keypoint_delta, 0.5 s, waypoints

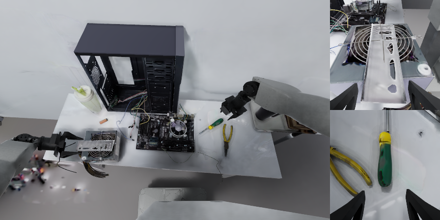R 324 779 362, -29 94 -19, -54 0 84, 52. L -403 770 194, 92 39 2, 2 1 -100, 64. Base. Head 0 64. Camera 864, 0 89 45, 100 0 0

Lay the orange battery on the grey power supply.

R500500500497500504502500496 L525439510491529536475531509 B500500500
